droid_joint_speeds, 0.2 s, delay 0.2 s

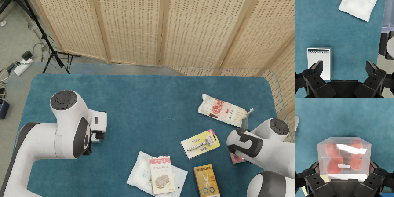R joints -10 1 -16 -156 2 157 6, 357 -425 83, 0 1 -100, -98 -19 0, 85. L joints 1 -40 0 -154 -1 113 44, 328 249 300, -2 -2 -100, -100 -3 2, 85. Camera 67 34 1179, 45 0 -89, 2 -100 1

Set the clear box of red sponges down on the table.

[0.01, 0.01, -0.01, 0.01, 0.00, 0.00, 0.00, 0.00, 0.00, 0.00, 0.00, 0.00, 0.00, 0.00, 0.00, 0.00]
